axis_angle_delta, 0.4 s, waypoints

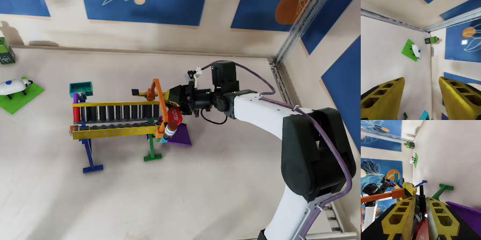R 421 -63 129, 19 91 -37, 3 -38 -92, 19. L 375 391 224, 74 21 -64, 66 -5 75, 61. Camera -1 -2 699, 53 -14 -84, -8 -99 12

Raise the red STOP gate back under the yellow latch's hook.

right position: 0.1 0.1 0.7; rotation: 0.35 -0.92 0.16 1.6; gripper: 1.7
left position: 0.0 0.0 0.0; gripper: 6.2
